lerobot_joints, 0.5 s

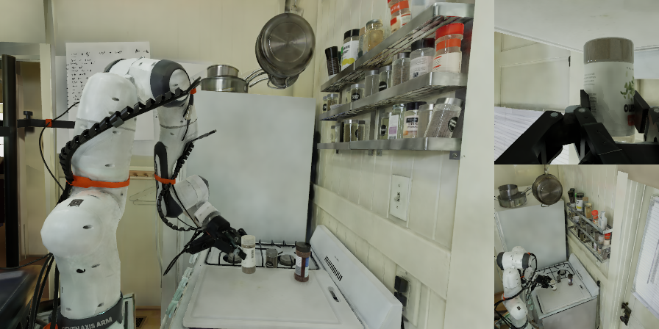R joints -7 9 49 -147 -72 98 155, 408 59 137, 43 -82 -37, 89 46 0, 38. Camera 76 -599 473, 43 90 -8, 90 -43 5
{"j1.pos": -7.0, "j2.pos": 8.7, "j3.pos": 48.8, "j4.pos": -147.5, "j5.pos": -71.6, "j6.pos": 97.6, "j7.pos": 154.8, "grip.pos": 44}

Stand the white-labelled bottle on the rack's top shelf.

{"j1.pos": -7.5, "j2.pos": 7.0, "j3.pos": 49.4, "j4.pos": -148.1, "j5.pos": -70.8, "j6.pos": 98.6, "j7.pos": 153.7, "grip.pos": 44}
